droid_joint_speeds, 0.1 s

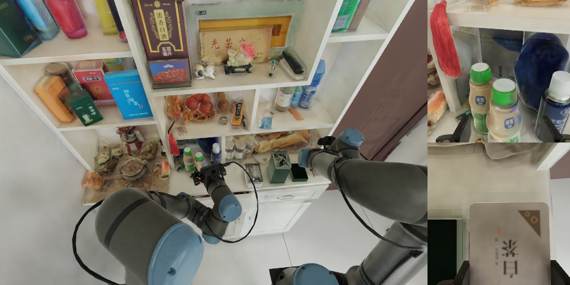R joints -107 -109 -117 -36 93 -13, 488 -582 50, 17 -2 -98, -7 -100 0, 78. L joints -129 -116 -126 22 139 -33, 483 1 173, 88 26 -41, 28 -96 0, 74. Camera -44 -18 972, 64 -4 -77, -8 -100 -2

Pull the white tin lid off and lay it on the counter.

[0.00, 0.00, 0.00, 0.00, 0.00, 0.00, 0.57, 0.02, -0.13, 0.11, -0.08, 0.09, -0.12, 0.15]
